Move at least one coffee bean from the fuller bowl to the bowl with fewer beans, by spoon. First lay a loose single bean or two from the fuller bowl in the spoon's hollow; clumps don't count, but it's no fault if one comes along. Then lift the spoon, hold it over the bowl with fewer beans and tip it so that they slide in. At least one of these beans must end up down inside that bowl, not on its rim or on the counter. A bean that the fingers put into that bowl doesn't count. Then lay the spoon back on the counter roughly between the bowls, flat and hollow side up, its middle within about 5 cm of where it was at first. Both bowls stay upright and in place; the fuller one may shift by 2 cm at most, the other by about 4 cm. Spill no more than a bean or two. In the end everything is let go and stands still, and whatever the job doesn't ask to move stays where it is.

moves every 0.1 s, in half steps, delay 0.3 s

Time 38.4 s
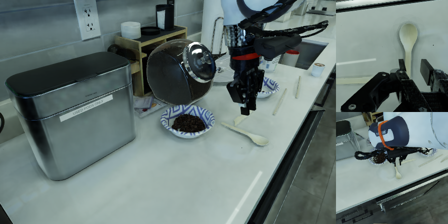C533 R556584379519597482426502433030e619455324

R497502502
R497504502
R498504501
R498504501
hold
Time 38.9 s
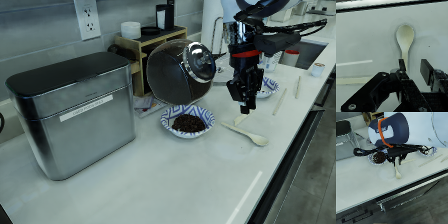C533 R555582379518596480427500432030e619455325

hold
hold
hold
hold
hold
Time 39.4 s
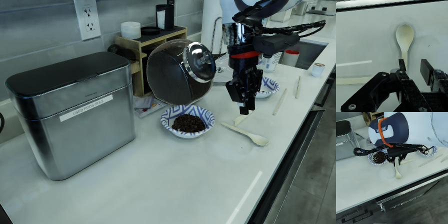C533 R555583379518596479427499432030e619455325

hold
hold
hold
hold
hold
